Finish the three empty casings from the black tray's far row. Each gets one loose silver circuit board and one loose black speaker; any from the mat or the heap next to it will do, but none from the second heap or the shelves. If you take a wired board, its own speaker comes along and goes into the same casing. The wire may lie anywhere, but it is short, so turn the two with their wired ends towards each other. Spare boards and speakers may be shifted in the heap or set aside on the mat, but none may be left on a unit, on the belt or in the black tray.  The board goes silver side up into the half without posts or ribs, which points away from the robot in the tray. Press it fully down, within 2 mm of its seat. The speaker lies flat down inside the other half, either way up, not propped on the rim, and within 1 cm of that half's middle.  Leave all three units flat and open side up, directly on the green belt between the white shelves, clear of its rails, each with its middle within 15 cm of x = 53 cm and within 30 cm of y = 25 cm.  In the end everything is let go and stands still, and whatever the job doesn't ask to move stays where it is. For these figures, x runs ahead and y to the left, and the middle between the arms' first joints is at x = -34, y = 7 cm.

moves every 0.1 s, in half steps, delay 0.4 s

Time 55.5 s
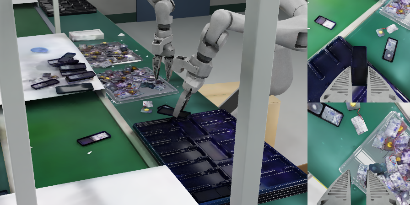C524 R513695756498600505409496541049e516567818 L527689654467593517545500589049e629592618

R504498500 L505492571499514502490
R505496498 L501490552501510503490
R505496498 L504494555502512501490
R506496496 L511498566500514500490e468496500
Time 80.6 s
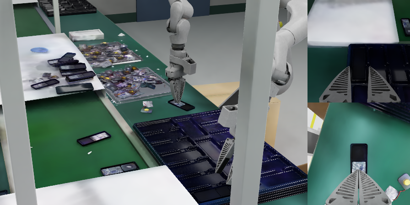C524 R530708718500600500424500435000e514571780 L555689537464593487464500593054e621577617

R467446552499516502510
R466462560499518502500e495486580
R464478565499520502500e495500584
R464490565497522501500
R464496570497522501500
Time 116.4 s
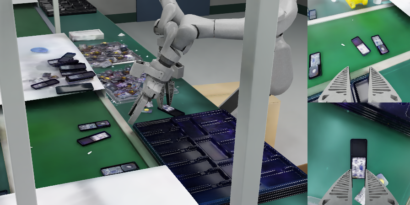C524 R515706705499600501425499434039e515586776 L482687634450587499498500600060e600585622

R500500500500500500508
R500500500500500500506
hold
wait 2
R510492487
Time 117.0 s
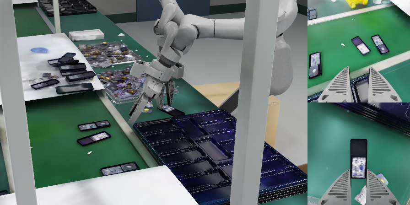C524 R515706705499600501425499434047e515586776 L482687634450587499498500600060e600585622

R520482476499500497500
R518484481
R507492494
R503496499
R503496499
R504496500
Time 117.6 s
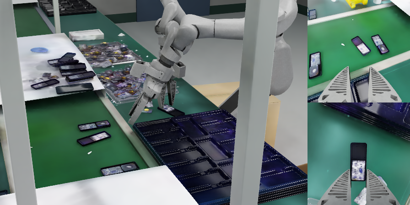C524 R517705702499600500425499434047e516585775 L482687634450587499498500600060e600585622

R504496500
hold
hold
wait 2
R500500500500500500493
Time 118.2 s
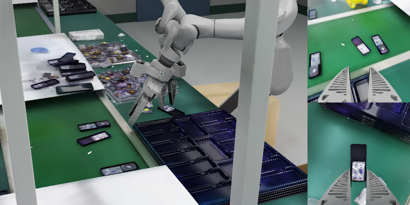C524 R518704702499600500425500434047e516585774 L482687634450587499498500600060e600585622

R500500500500500500493
R500500500500500500486
R500500500500500500486
R500500500500500500486
R500500500500500500486
R500500500500500500488
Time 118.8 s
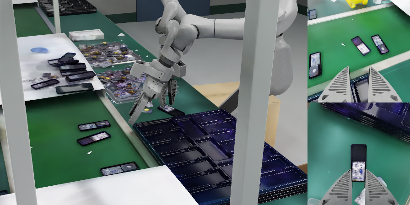C524 R518704702500600500425500434036e516585774 L482687634450587499498500600060e600585622

R500500500500500500492
R500500500500500500494
hold
hold
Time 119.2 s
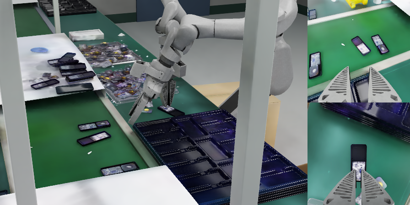C524 R518704702500600500425500434011e516585774 L482687634450587499498500600060e600585622

hold
hold
R500506500
R499512502
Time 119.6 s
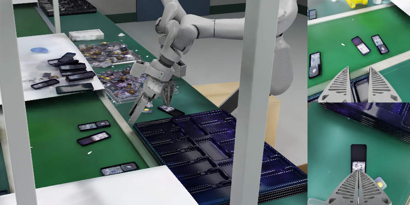C524 R518704702500600500425500434000e516585774 L482687634450587499498500600060e600585622

R499514502
R500516500
R498516499
R499516502
R499516502
R499512502
R499510502
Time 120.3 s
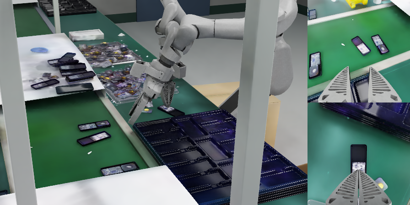C524 R518705702500600500424500435000e516586774 L482687634450587499498500600060e600585622

R499508502
R499508502
R497506501
R497506501
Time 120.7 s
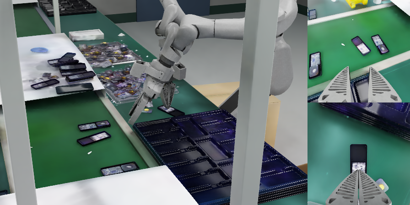C524 R518707702500600500424500435000e516587774 L482687634450587499498500600060e600585622

R500504500
hold
hold
hold
hold
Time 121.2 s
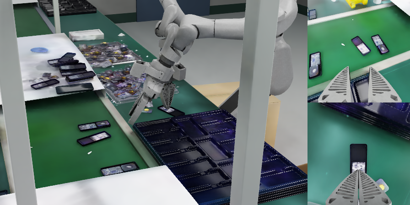C524 R518707702500600500424500434000e516587774 L482687634450587499498500600060e600585622

R494462504500500500540
R488424508500500500540
R468422522500500500532
R448442534501500503510
R445460537501498503500
R444474538500496504500
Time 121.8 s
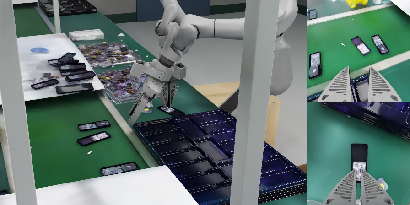C524 R518704702500600500425500434024e516585775 L482687634450587499498500600060e600585622

R442488544
R441494548501498503500e493496545
R461494530e497502529
R464496531502498501500
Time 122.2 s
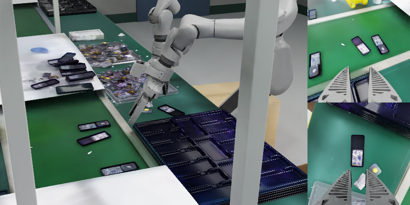C524 R509695709499600501426500433044e513576782 L482687634450587499498500600060e600585622

R454498540
R440494545501498503500
R459494527
R461494528502498501500
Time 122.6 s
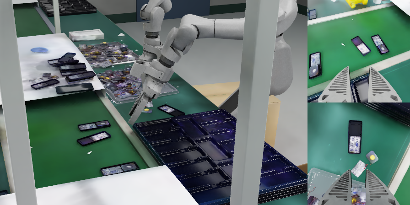C524 R499694716497600502428499431044e512574789 L482687634450587499498500600060e600585622

R451496539502496501500
R439494547501498503500
R461494530
R461494530501500503500e501508524
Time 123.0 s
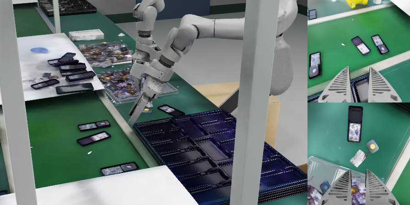C524 R491694724496600503429499430044e512573795 L482687634450587499498500600060e600585622

R451496539501496503500e502510529
R444498545
R465498529
R462498530502500501500
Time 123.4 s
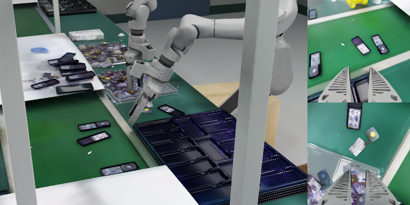C524 R481694731494600504431499428044e512573799 L482687634450587499498500600060e600585622

R453498539503496503500
R446498546
R464498531
R468496526502500501500
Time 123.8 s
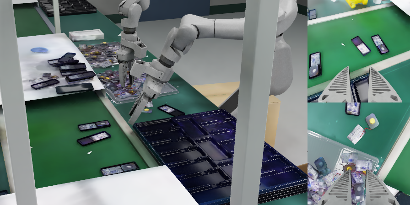C524 R472694738493600504432498427044e513574804 L482687634450587499498500600060e600585622

R473498526
R474500524502498501500
R479500522
R485500518
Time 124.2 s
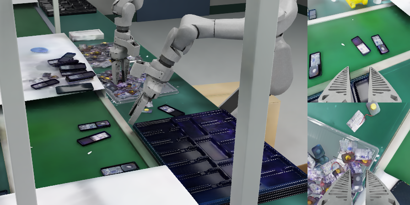C524 R464694745491599505433498425044e513575806 L482687634450587499498500600060e600585622

R486500514
R489500513
R491500512500500500500
R493500512
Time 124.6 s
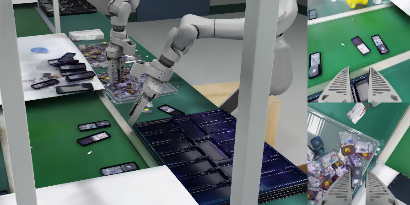C524 R459693749490599506434498425044e513575807 L482687634450587499498500600060e600585622

R492500510
R490498509502500501500
R493500506
hold
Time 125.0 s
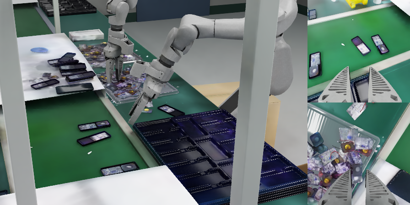C524 R457694751490599506435498424044e513576808 L482687634450587499498500600060e600585622

hold
hold
hold
hold
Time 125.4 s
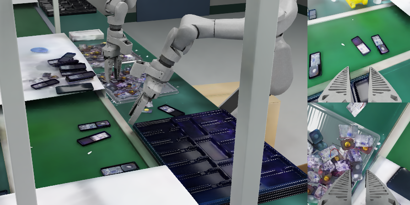C524 R455693752490599507435498424044e513576807 L482687634450587499498500600060e600585622

hold
R500516500507498498500
R500530500512498496500
R501534496513496494500
R503528493510496495500
R502522490508498497500
R501512492
R503510493e499498485
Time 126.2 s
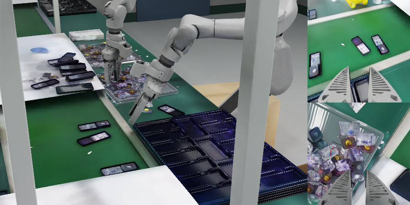C524 R455697753491599513435504424044e513579803 L482687634450587499498500600060e600585622

R502510494e500494489
R496506494
R496502494
R499506497
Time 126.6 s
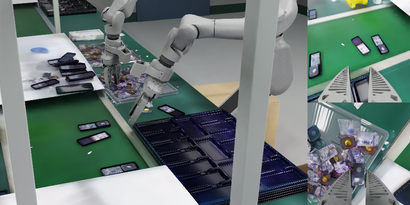C524 R455701753493598518436509424044e512583797 L482687634450587499498500600060e600585622

R500510500
R500510500
R501506498
Re499494491
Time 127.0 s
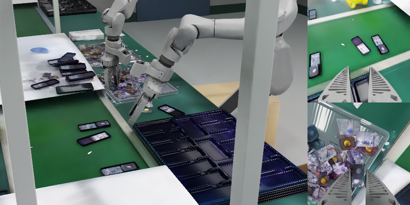C524 R455702753493598517436509423044e512583796 L482687634450587499498500600060e600585622

Re498494493
hold
hold
hold
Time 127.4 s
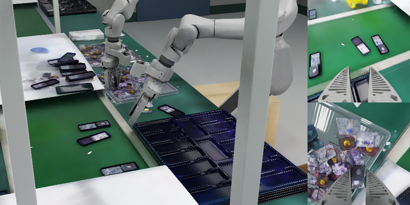C524 R455704753493598517436509424044e512583796 L482687634450587499498500600060e600585622

R499500497500500500493
R499500497500500500493
R501500498500500500486
R500500500500500500486
R500500500500500500486
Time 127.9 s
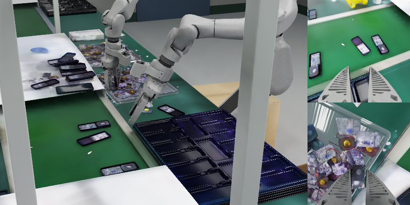C524 R455704753493598517436509423042e512583795 L482687634450587499498500600060e600585622

R500500500500500500493
R500500500500500500493
R500500500500500500493
hold
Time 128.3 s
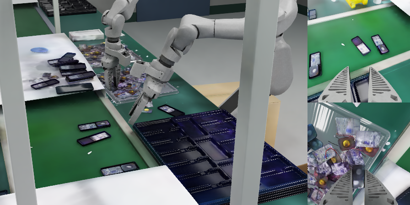C524 R455704753493598517436509423035e512583795 L482687634450587499498500600060e600585622

hold
hold
R500478500
R501456498
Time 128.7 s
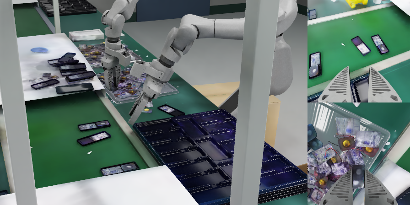C524 R455704753493598517436509423035e512583795 L482687634450587499498500600060e600585622

R524442477498502499490
R546440458496506500490
R554460448496506500490
R551478447493506502490
R553492447493504502490
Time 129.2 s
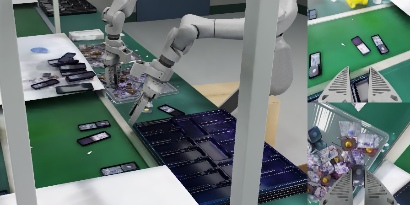C524 R457700752494598517437510423035e512579796 L482687634450587499498500600060e600585622

R533494464
R532494463497504501490
R542494452496504500490
R553494446494504500490
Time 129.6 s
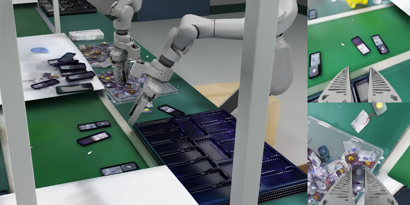C524 R468694743495599515434508425035e512573796 L482687634450587499498500600060e600585622

R533496464
R533496465497502501490
R545496455496504500490
R557496447494504500490
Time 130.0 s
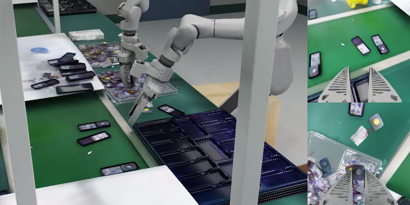C524 R477694736496599512433506426035e512571794 L482687634450587499498500600060e600585622

R535496466
R536498467498504499490
R547500456496504499490
R556500449496504500490
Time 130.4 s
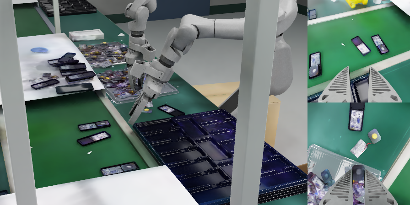C524 R486693728497599510431505428035e512571791 L482687634450587499498500600060e600585622

R538500468
R538500468498502499490
R549500457496504499490
R558500450494504498490
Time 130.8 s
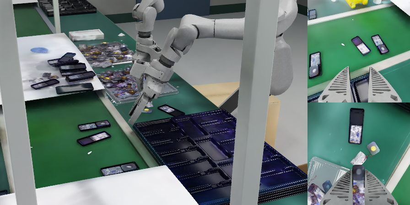C524 R494693720498600507429503429035e513571787 L482687634450587499498500600060e600585622

R538500468
R538502468497502501490
R549502457496504500490e506530472
R556504455496504499490e507534471
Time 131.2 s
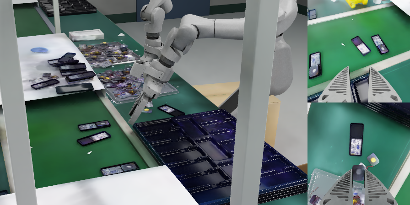C524 R503693713498600505428502431034e513573782 L482687634450587499498500600060e600585622

R537506471
R530514477498502499490
R524518477
R524520482498504499490
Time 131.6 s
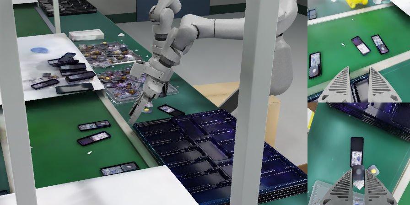C524 R512693705499600502426501432034e514576777 L482687634450587499498500600060e600585622

R520516482
R515514484
R511510487
R509506488
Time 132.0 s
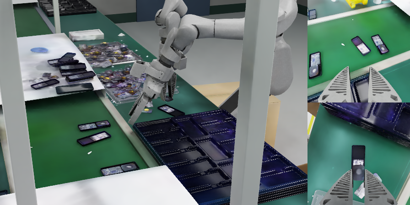C524 R518696701499600501426500433034e516580774 L482687634450587499498500600060e600585622

R508506490
R508504490
R508504490497502501490
R506504490
